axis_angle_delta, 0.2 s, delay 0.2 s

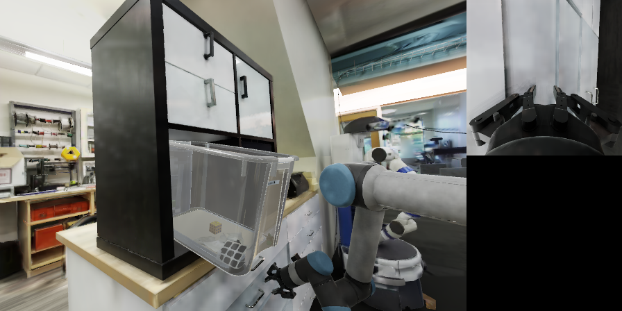R 752 -238 -251, 76 -21 -61, -62 3 -79, 40. Camera 398 527 281, 55 -83 4, -83 -55 -6

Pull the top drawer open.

position: -3.2 0.3 1.3; rotation: 0.63 0.64 0.43 0.1; gripper: 2.2
